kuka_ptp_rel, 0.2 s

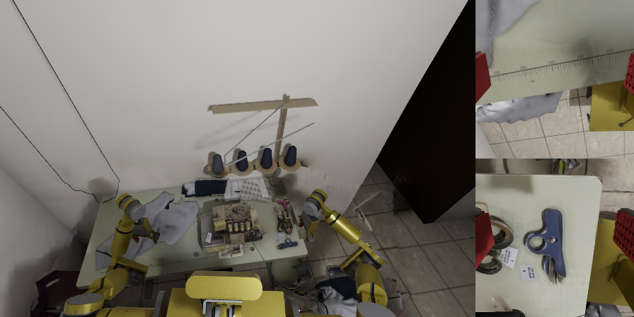R joints -45 67 -141 94 49 -106 -51, 495 -368 115, 0 0 -100, -98 -20 0, 79. L joints -122 -83 109 -117 -26 144 -32, 402 435 165, -2 1 -100, -3 -100 -1, 83. Camera -104 -35 1294, 70 2 -72, 3 -100 0

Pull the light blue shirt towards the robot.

R: GRIP(80.0)
L: PTP_REL {A1 -0.14, A2 0.15, A3 0.12, A4 0.57, A5 0.07, A6 -0.56, A7 0.15}
